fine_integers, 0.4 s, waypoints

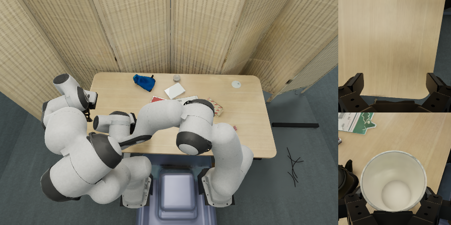R 278 197 160, 20 -58 -79, -93 -37 3, 66. L 348 495 258, 0 0 -100, -100 -1 0, 85. Camera -141 31 1173, 47 1 -88, -1 -100 -1
27759,19672,16045,22023,-14800,7214,6550,34803,49545,25763,-22351,22073,-33,8495

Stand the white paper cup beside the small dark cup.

28391,20365,9077,21971,-15038,7548,6563,34825,49518,25783,-22356,22087,-31,8494
